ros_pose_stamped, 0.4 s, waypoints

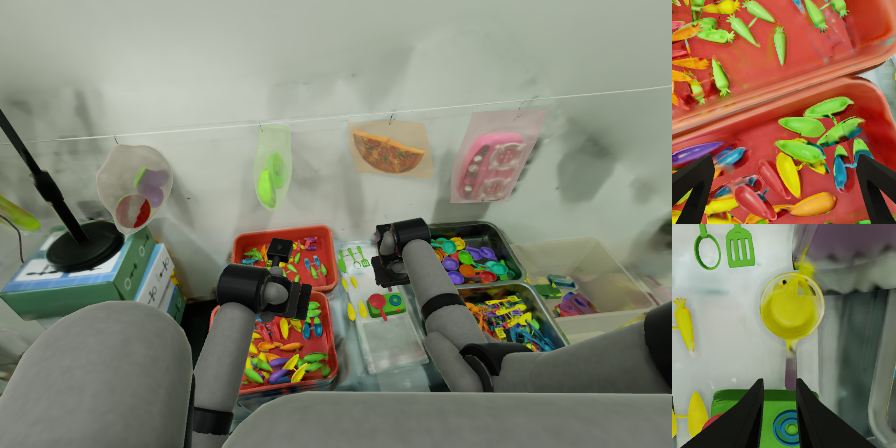R 540 -62 56, 27 8 -96, 20 -98 -2, 21. L 440 179 128, 47 -7 -88, -17 -99 -1, 89. Base. Camera 65 59 739, 70 1 -71, 1 -100 -1
right_pose: {position: {x: 0.5402, y: -0.0616, z: 0.0556}, orientation: {x: -0.985, y: -0.098, z: -0.142, w: 0.024}}
right_gripper: {position: 0.0207}
left_pose: {position: {x: 0.4403, y: 0.1792, z: 0.1284}, orientation: {x: 0.966, y: -0.084, z: 0.243, w: 0.016}}
left_gripper: {position: 0.0889}
base: {forward: 0.0000, left: 0.0000, turn_left: 0.000}

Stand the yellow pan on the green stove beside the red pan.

right_pose: {position: {x: 0.5477, y: -0.0647, z: 0.0467}, orientation: {x: -0.985, y: -0.094, z: -0.140, w: 0.024}}
right_gripper: {position: 0.0215}
left_pose: {position: {x: 0.4412, y: 0.1803, z: 0.1292}, orientation: {x: 0.966, y: -0.083, z: 0.246, w: 0.011}}
base: {forward: -0.0005, left: -0.0001, turn_left: 0.000}
